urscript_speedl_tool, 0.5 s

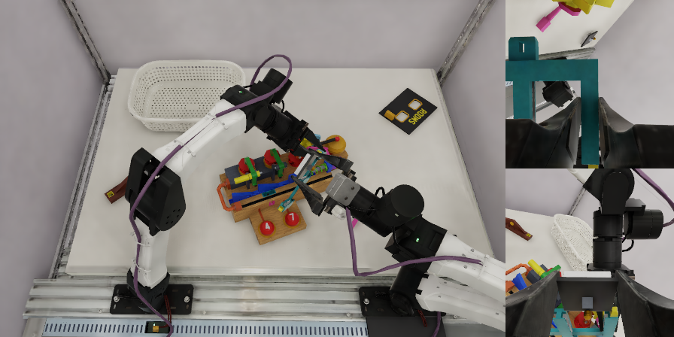R 98 638 377, -82 -17 54, 54 -54 64, 62. L 143 735 475, 72 70 -1, 57 -58 59, 18. Camera 958, -1 86 50, 100 1 0

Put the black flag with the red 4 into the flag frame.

speedl(in_tool([-0.001, -0.002, 0.001, 0.00, 0.00, 0.01]), a=5) # right
rq_move(119) # right
speedl(in_tool([0.000, 0.001, 0.000, 0.00, 0.01, -0.01]), a=5) # left
rq_move(243) # left
